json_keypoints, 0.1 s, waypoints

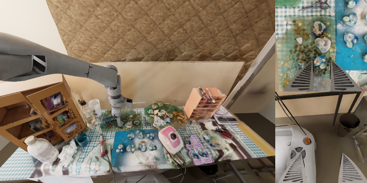R 25 -341 -198, 49 2 -87, -1 -100 -3, 119. L 481 150 42, 1 -1 -100, -100 -5 -1, 50. Base. Camera 53 27 618, 81 0 -58, 0 -100 0
{"right": {"points": [-33.8, -342.8, -93.3, 26.4, -271.1, -195.7, 24.5, -410.2, -199.6]}, "left": {"points": [480.2, 151.0, 161.8, 446.2, 148.3, 41.5, 516.4, 152.1, 42.1]}, "base": [0.0, 0.0, 0.000]}

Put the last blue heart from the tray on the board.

{"right": {"points": [-33.8, -342.7, -93.3, 26.5, -271.1, -195.7, 24.5, -410.2, -199.5]}, "left": {"points": [488.7, 152.4, 158.7, 454.8, 149.2, 38.4, 525.2, 155.0, 39.1]}, "base": [-0.8, 0.8, -0.001]}
